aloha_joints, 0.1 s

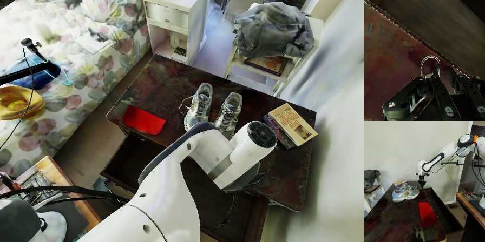R joints -61 50 39 -91 -37 126 -60, 598 -328 20, -2 2 -100, -79 62 3, 21. Camera 378 -298 709, 35 30 -89, 66 -75 1
[-1.063, 0.876, 0.685, -1.587, -0.645, 2.195, -1.046, 0.24]

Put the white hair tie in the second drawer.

[-1.058, 0.881, 0.671, -1.607, -0.678, 2.246, -1.029, 0.24]
